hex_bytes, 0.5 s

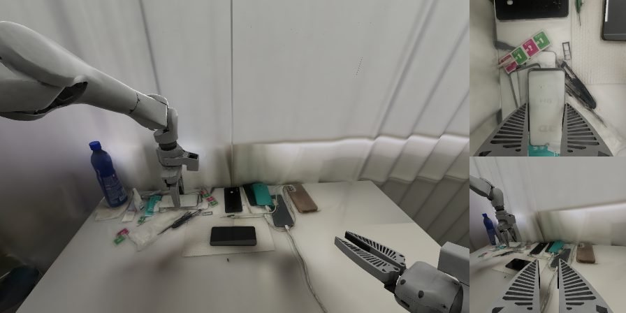R 268 409 284, -50 26 83, 87 17 47, 35. L -222 540 564, -1 100 1, 4 1 -100, 65. Base. Camera 588, 0 52 85, 100 0 0

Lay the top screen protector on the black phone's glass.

800800800800800800B399F19B46D27EC8038007B9800800800
